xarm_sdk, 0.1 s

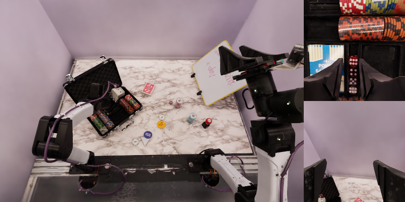R 218 -240 580, 87 26 42, 38 -89 -24, 83. L 330 201 48, 48 -48 -73, -76 -65 -7, 27. Camera -135 12 889, 51 -3 -86, -2 -100 2
right.set_servo_cartesian([217.9, -239.5, 580.2, -29.9, -60.8, -130.3])
right.set_gripper_position(850)
left.set_servo_cartesian([329.8, 200.8, 47.8, -174.5, -42.9, -53.1])
left.set_gripper_position(280)

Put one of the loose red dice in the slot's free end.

right.set_servo_cartesian([217.7, -239.6, 580.4, -29.8, -60.8, -130.4])
left.set_servo_cartesian([323.8, 198.0, 80.5, -176.3, -42.6, -52.0])
left.set_gripper_position(284)
